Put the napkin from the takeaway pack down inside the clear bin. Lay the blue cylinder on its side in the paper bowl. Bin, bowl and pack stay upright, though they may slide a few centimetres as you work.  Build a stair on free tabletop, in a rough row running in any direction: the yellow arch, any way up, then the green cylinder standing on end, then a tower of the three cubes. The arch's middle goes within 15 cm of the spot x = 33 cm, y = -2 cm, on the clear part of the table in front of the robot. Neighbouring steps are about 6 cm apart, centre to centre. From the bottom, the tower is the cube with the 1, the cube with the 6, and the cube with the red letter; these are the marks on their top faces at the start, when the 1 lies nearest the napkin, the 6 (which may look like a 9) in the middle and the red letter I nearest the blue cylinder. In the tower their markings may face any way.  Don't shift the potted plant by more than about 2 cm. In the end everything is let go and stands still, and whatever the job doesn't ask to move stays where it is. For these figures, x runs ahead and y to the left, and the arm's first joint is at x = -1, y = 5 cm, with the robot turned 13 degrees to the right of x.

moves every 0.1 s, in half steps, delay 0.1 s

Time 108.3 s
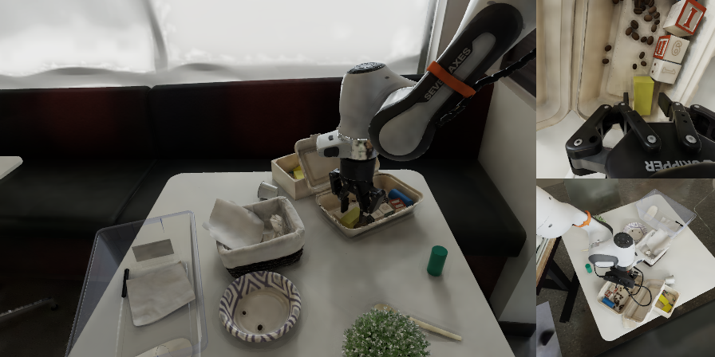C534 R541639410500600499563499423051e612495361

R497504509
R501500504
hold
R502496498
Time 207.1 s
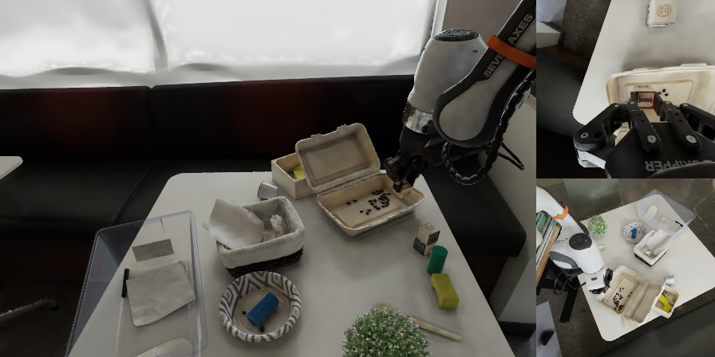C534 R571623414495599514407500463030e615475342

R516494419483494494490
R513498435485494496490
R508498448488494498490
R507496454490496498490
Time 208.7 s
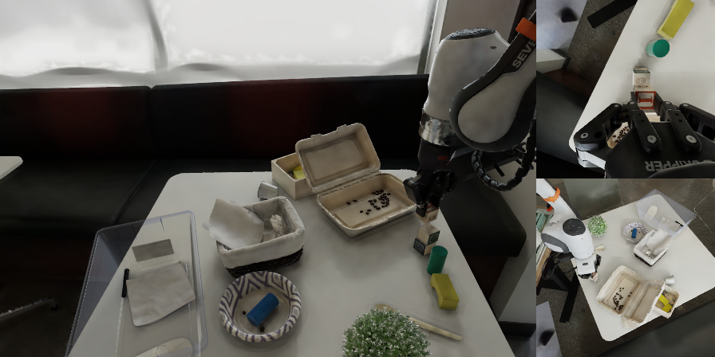C534 R575622391501600501409501459030e616468331

R496494501
R496494503
R497496505
R495498505
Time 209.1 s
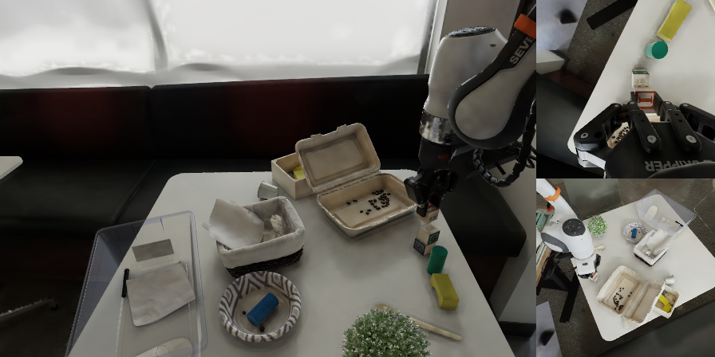C534 R575621391500600500409500459030e617467331

R495500505
R497500505
R496502503
hold
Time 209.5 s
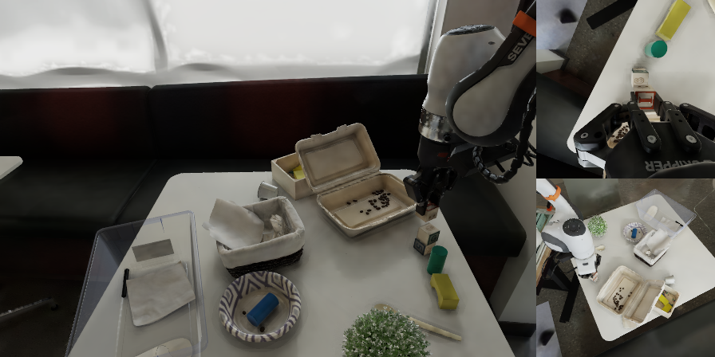C534 R574621391500600500409500458030e617467331

hold
hold
hold
hold
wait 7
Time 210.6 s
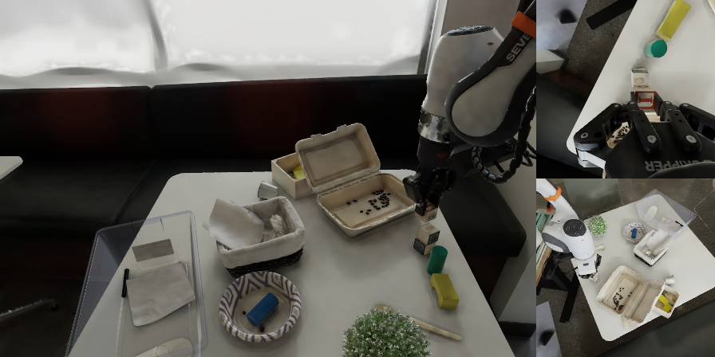C534 R574621391500600499409500458030e617468331

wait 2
R503502495
R504502489
R508504485
R509506480
R511508476
R512506474
R510506474
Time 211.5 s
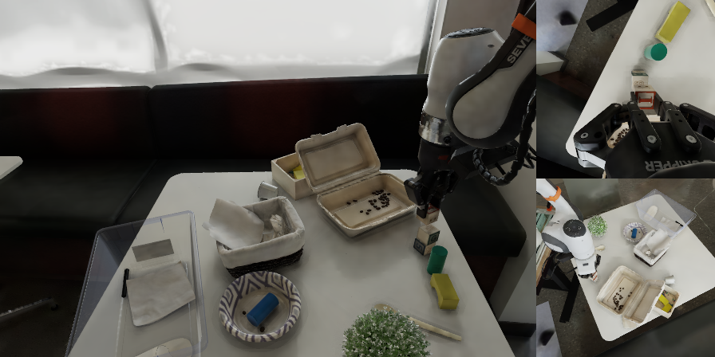C534 R575622389501600498409500458030e617468331

R507508481
R506512487
R505514491
R505518493
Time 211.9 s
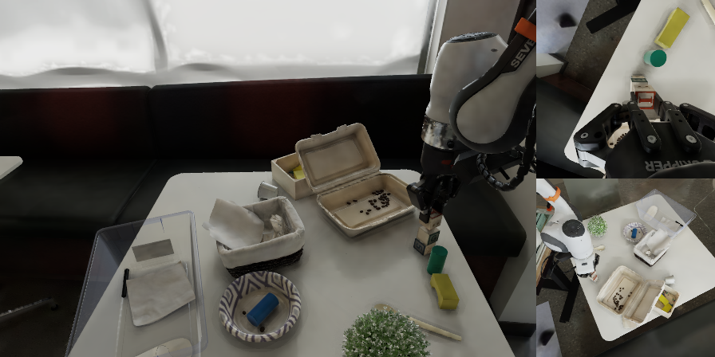C534 R575623387500600497409499458030e617468332

R505520495
R506522497506502501490
R504522497506502501490
R504516497
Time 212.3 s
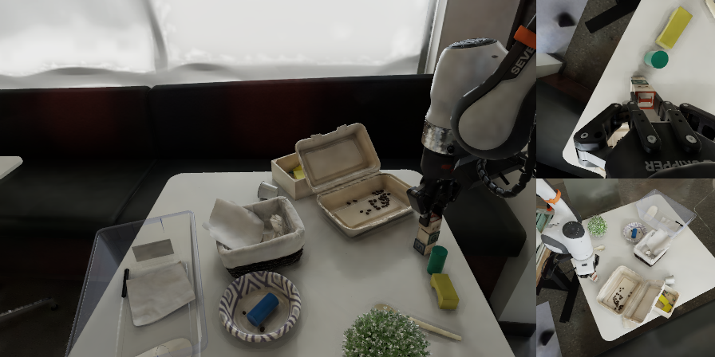C534 R576626387500600498409499458030e616469333

R503510495
R500500500500500500490
hold
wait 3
R502500500500500500525
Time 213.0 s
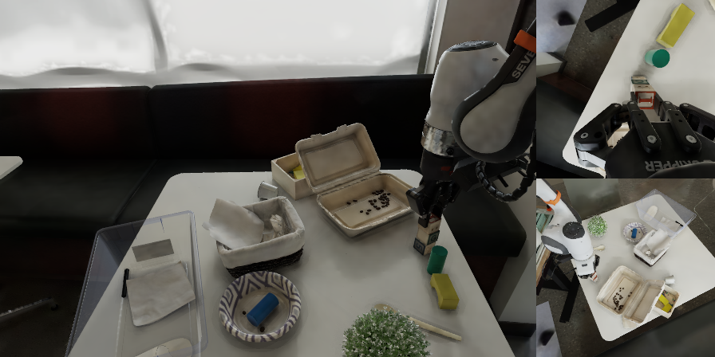C534 R575626387500600498409499458030e616469334

R502500500500500500525
R502500500500500500525
R502500500500500500517
R502460498500500500507
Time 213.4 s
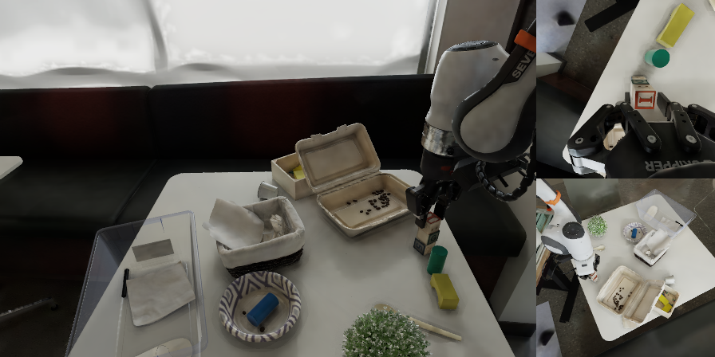C534 R575626387500600498409499458055e616469333

R503420495
R507382493
R513354494
R515382492506498497500
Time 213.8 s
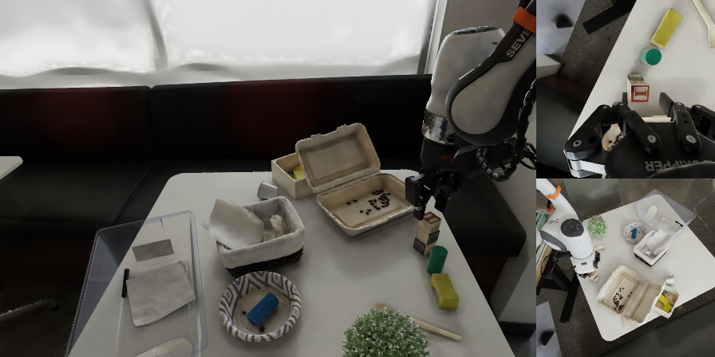C534 R574616388498600496409497459055e617466326

R516422487506498497500
R518462483
R518488483
R514496486
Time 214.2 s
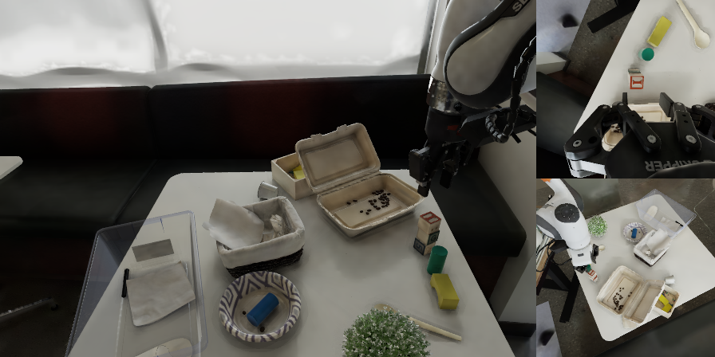C534 R575607388500600498409499459055e617462315

R512496488
R509494493
R508492497
R504492499
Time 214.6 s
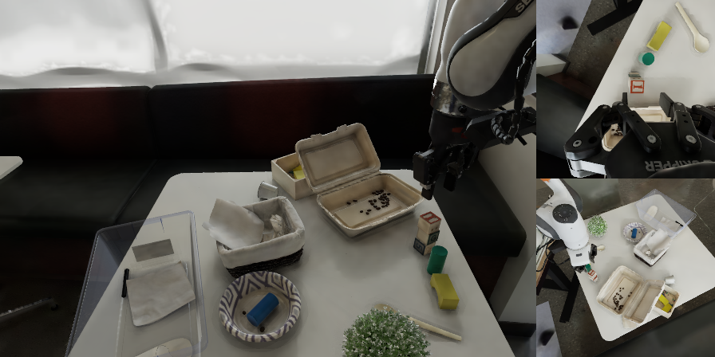C534 R576607386500600497409499459055e617461313

R502496502
hold
hold
R496502501
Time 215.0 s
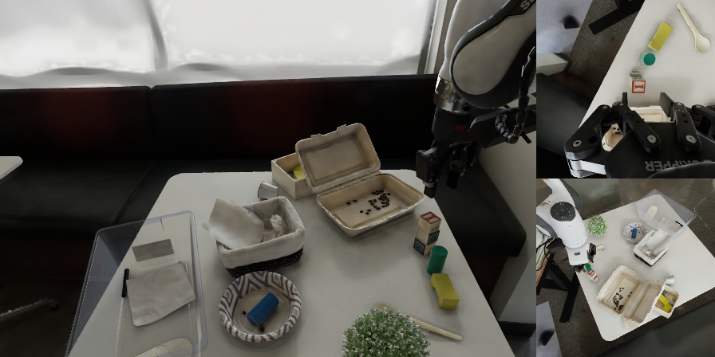C534 R577606386500600498409499459055e617461312

R496502501
R496502501
R496502501
R496502501
R496502501
R496502503
R496502503
R498502502
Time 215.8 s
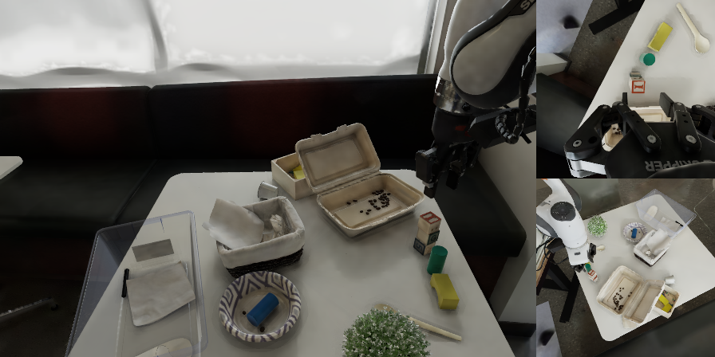C534 R576606386500600498409499458055e617461312

R498502502
R498502502
R498502502
R496502503
R496502503
R496502503
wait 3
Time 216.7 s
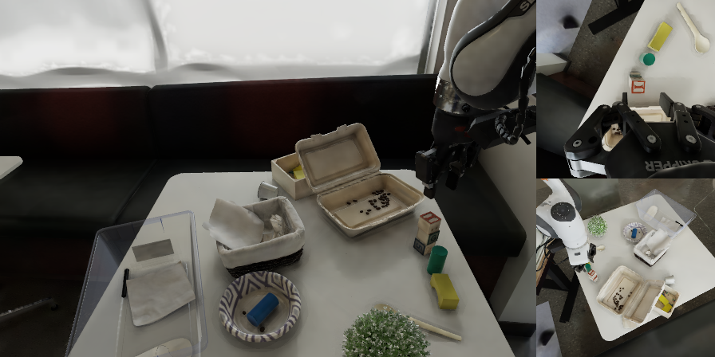C534 R576606386499600498409499459055e617461312

hold
hold
hold
hold
hold
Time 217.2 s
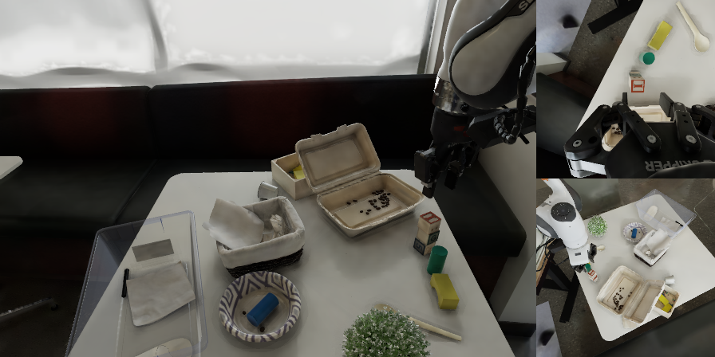C534 R576606387499600498409499459055e617461312

done
